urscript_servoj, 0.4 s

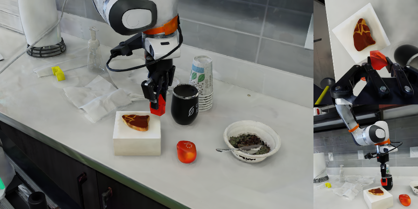R joints -24 1 0 -140 -2 141 53, 440 -193 134, -1 0 -100, 97 24 -1, 34. Camera -157 -792 687, 58 59 -55, 72 -70 1
servoj([-0.4165, 0.0118, 0.0029, -2.4464, -0.0268, 2.4528, 0.9279])
rq_move(151)

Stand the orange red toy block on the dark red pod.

servoj([-0.4000, -0.0906, 0.0138, -2.6340, -0.0305, 2.5454, 0.9603])
rq_move(255)
